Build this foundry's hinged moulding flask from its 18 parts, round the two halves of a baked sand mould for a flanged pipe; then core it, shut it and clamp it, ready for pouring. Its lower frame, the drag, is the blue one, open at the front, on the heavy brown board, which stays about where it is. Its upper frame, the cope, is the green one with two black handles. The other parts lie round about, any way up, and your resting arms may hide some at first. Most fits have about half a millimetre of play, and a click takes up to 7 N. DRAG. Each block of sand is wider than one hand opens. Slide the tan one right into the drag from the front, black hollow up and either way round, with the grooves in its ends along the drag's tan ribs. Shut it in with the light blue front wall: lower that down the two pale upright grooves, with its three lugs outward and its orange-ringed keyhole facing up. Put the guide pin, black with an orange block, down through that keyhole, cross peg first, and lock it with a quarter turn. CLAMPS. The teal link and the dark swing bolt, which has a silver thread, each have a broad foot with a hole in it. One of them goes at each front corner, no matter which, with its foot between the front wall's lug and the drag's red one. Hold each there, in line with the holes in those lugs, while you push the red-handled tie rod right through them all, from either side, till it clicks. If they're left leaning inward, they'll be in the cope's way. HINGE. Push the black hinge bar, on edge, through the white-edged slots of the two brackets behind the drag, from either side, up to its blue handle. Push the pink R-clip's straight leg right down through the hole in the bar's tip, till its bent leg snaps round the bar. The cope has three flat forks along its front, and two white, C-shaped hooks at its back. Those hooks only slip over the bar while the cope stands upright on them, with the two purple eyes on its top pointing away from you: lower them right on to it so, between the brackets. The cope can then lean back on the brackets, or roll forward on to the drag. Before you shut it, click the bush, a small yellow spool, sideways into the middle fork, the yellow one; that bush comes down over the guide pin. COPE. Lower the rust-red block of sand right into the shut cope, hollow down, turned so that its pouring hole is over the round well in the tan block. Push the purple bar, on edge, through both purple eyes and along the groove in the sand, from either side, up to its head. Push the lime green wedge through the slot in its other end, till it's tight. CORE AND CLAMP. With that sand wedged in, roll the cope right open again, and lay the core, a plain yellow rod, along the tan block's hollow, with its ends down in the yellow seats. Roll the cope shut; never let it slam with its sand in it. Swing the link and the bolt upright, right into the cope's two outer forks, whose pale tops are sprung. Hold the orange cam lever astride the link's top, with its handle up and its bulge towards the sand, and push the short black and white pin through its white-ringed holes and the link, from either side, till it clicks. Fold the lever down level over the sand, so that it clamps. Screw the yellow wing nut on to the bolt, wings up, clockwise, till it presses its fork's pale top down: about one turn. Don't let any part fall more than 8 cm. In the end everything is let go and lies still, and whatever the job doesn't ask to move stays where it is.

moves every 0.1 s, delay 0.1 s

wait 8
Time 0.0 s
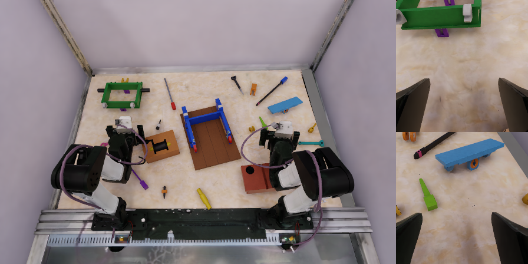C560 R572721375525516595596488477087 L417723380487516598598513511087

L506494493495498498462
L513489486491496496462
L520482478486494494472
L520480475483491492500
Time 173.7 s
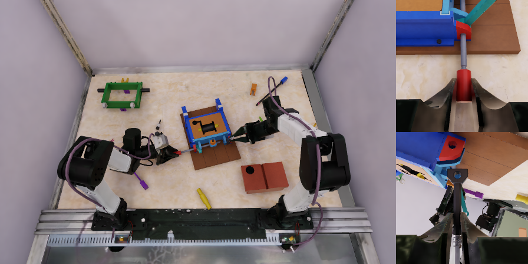C560 R524717363435575508526532409010 L468732353593525528529502404018

L503498502
L503498502
L502498501
L501498501
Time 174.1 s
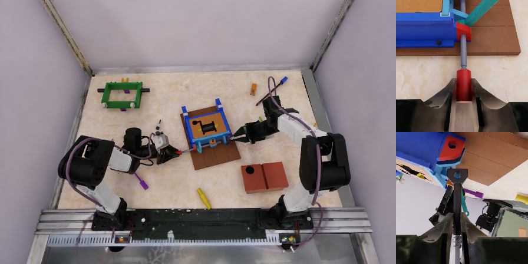C560 R524717363435575508526532409010 L469732354593525528528501404018

hold
hold
hold
hold
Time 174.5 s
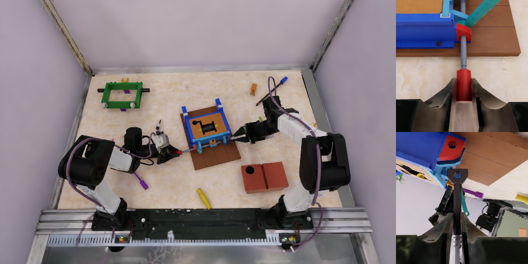C560 R524717363435575508526532409010 L469732354593525527528501404018

hold
L501499501
L503499501
L505499502
L507499502
L508499503
L508499503501500501500
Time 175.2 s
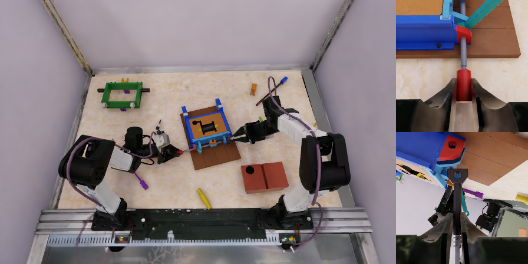C560 R524717363435575508526532409010 L470732354593525527528500404018

L507499503
L507500503
L505500502
L504501502
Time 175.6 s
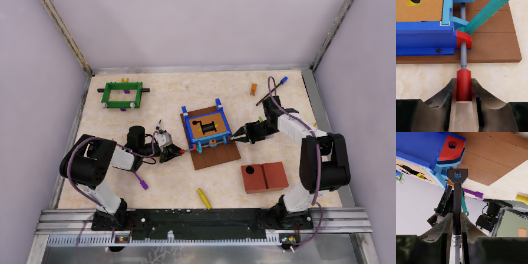C560 R524717363435575508526532409010 L472732355593526526527501404018

L502501501
L502501501
L502501501
L502501501
hold
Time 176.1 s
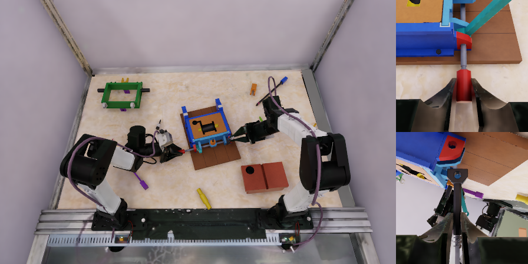C560 R524717363435575508526532409010 L472732355593526526527501404018

hold
hold
hold
hold
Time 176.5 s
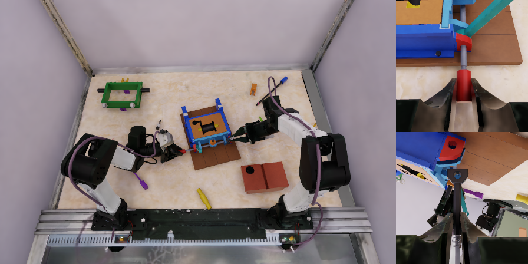C560 R524717363435575508526532409010 L473732355593526527527501404018

R500501500
R501502501
R501503502
R502504503
R501505503
R500506503
R499507503
R499508503
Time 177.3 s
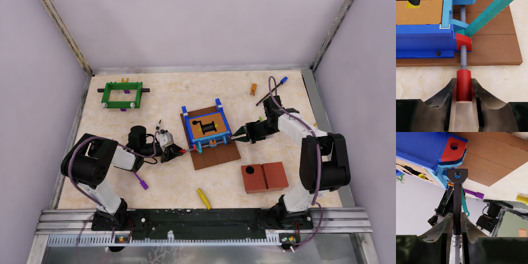C560 R524717363435575509526533409010 L473732355593526527527501404018

R499509503
R499510503
R499511502
R499512502
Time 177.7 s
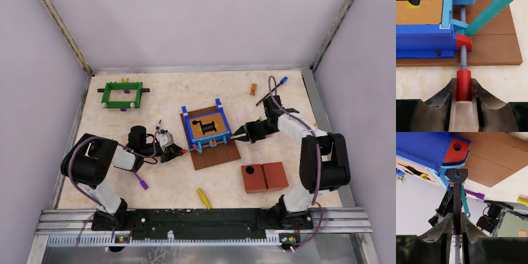C560 R524717364435575510526534410010 L473732355593526527527501404018

R499513503
R498515504
R499514503497500499491
R499512502
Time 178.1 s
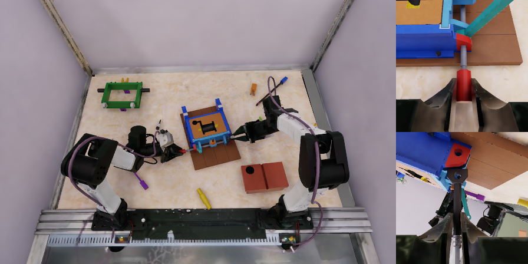C560 R524719365434575510526534410010 L473732355593526527527501404018

R499509501
R499509501
R499509501
R499509501
R499509501
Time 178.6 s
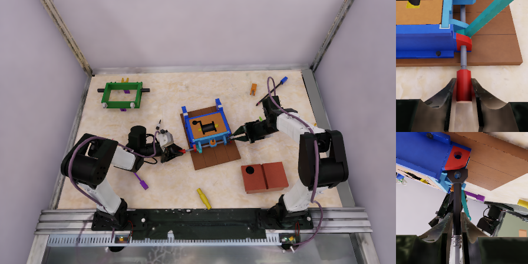C560 R524720365434575509526533409010 L473732355593526527527501404018

R500506501
R500502501
hold
hold
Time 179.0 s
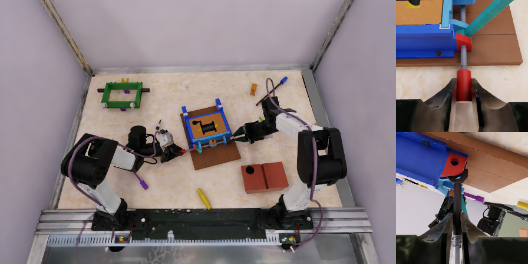C560 R524721365435575508526532409010 L473732355593526527527501404018

R500503502
R500505504
R500505504
R499507505
R499507505
R500506505
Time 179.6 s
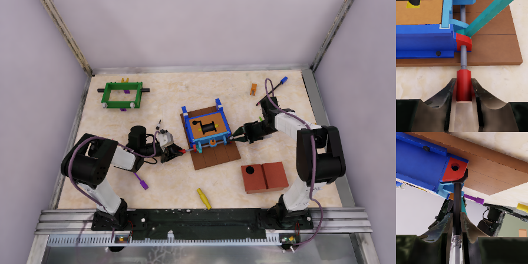C560 R524723366435576507526532409010 L473732355593526527527501404018

R500503503
R500501502
hold
hold
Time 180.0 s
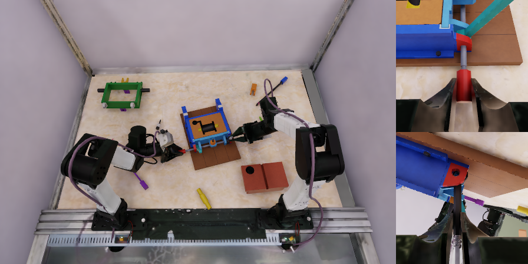C560 R524724366435576507526531409010 L473732355593526527527501404018

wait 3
L502500500
L504500501
L505500501
L506500502
